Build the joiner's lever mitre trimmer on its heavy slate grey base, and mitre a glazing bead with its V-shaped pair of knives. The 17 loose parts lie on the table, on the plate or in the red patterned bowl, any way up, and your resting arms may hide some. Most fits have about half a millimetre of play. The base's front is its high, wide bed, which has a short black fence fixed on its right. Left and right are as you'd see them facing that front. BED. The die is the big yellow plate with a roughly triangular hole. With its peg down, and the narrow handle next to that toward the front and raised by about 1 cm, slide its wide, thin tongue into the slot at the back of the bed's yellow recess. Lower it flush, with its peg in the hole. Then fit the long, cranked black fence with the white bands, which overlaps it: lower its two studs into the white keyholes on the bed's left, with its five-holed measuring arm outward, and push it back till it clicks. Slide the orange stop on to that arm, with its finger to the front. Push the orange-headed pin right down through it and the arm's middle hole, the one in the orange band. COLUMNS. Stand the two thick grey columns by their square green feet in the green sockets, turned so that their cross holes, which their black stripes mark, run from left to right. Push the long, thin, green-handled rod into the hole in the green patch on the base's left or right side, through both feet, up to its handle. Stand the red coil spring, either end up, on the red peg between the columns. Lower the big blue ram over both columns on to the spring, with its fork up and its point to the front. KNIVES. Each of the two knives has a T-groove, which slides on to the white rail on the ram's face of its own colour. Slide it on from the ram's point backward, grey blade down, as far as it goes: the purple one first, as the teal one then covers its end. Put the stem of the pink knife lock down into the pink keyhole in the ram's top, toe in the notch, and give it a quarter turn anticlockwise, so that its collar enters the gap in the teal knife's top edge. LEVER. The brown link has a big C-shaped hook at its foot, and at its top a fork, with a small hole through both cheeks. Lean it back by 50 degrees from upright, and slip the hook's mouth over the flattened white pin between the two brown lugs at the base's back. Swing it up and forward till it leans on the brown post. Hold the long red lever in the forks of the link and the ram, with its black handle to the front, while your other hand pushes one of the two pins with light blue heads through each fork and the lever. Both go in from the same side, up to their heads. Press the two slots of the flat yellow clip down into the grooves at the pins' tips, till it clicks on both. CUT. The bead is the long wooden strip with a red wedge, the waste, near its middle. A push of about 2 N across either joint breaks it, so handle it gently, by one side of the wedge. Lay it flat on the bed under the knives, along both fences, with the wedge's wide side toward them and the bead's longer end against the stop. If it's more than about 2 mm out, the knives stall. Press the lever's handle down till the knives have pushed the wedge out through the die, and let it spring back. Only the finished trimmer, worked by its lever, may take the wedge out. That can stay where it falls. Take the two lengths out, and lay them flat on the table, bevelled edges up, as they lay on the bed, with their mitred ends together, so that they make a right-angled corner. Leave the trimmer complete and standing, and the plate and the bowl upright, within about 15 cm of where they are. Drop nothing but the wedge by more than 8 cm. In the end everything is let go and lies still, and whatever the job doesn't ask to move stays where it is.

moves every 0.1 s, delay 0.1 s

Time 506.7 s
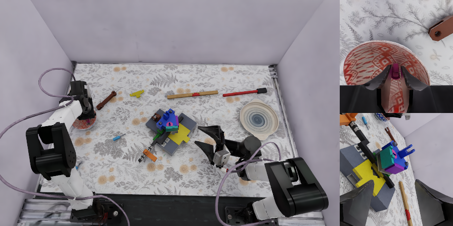C563 R525689322402499521513419557065 L400720359472589536594519527015

L500499500500500500485
L500499500500500500485
L500499500500500500491
L500499500500500500494
